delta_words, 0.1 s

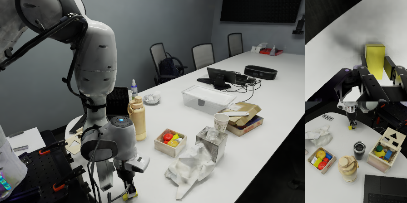R -109 653 482, -1 100 0, -39 0 92, 34. Camera 675, -1 45 89, 100 2 0

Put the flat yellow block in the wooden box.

R right 2 down 2 tipaway 0 close 34
